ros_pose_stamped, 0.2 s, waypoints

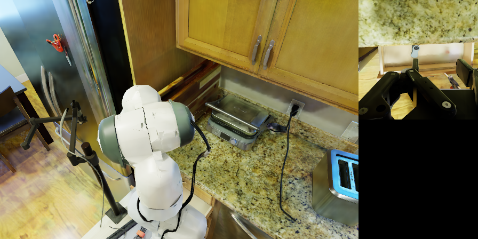R 296 324 135, 17 -17 -97, -3 -98 17, 52. Camera -203 -220 1051, 55 45 -70, 62 -78 -1
pose: {position: {x: 0.2962, y: 0.3235, z: 0.1348}, orientation: {x: 0.993, y: -0.009, z: 0.084, w: 0.086}}
gripper: {position: 0.0524}

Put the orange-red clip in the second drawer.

pose: {position: {x: 0.2917, y: 0.3098, z: 0.1964}, orientation: {x: 0.992, y: 0.006, z: 0.098, w: 0.077}}
gripper: {position: 0.0525}
